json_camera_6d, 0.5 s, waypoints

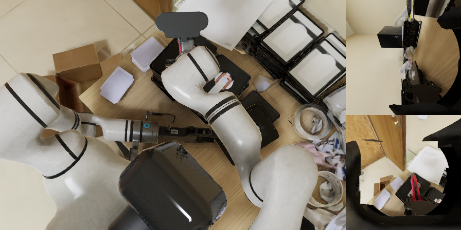R 28 -127 927, -2 -17 98, 100 -3 2, 34. L 99 56 983, 99 8 8, -10 29 95, 53. Camera 1011, 0 -31 -95
{"right": {"position": [0.028, -0.127, 0.927], "rotation": [-0.023, -0.985, -0.174, 1.000, -0.026, 0.015], "gripper": 0.034}, "left": {"position": [0.099, 0.056, 0.983], "rotation": [-0.050, 0.952, -0.301, -0.103, 0.295, 0.950], "gripper": 0.053}}

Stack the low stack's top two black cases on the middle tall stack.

{"right": {"position": [0.024, -0.133, 0.951], "rotation": [-0.028, -0.984, -0.175, 0.999, -0.031, 0.016], "gripper": 0.000}, "left": {"position": [0.114, 0.058, 0.985], "rotation": [-0.055, 0.952, -0.300, -0.103, 0.293, 0.950], "gripper": 0.054}}
